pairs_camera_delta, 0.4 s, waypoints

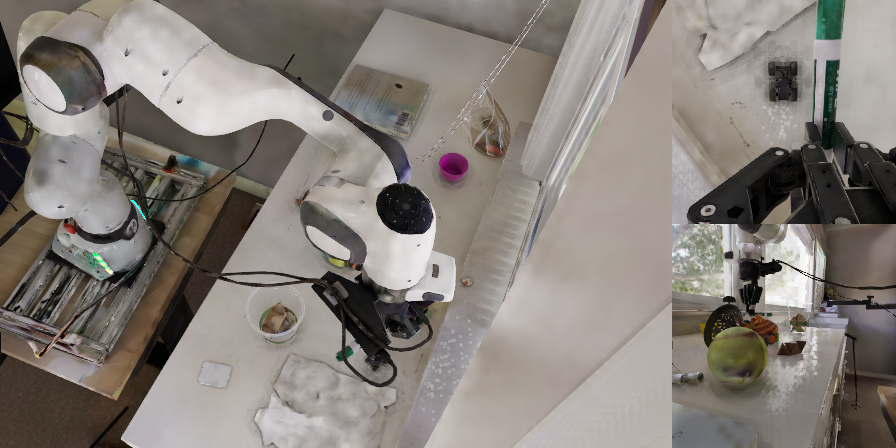R 78 165 1002, -1 54 84, -61 -67 42, 16. Camera 1009, 0 -53 -85

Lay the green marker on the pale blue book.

position x=-32 y=-103 z=-22 rotation rx=+0.5 ry=+4.2 rz=+5.9 grip=-16
